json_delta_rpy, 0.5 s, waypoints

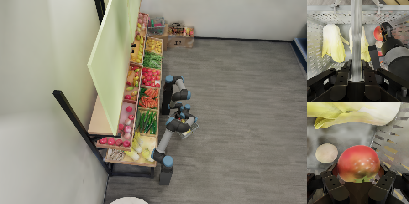R -117 -170 42, 34 24 -91, 50 78 39, 75. L -238 -105 276, 0 0 -100, 61 -79 0, 17. Camera 146 1296 2679, 2 -56 -83, -100 -5 1

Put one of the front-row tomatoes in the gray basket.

{"right": {"position": {"x": 0.5, "y": -1.0, "z": -0.5}, "rotation": {"roll": -0.2, "pitch": 0.0, "yaw": -0.4}, "grip": 1.00}, "left": {"grip": 0.00}}
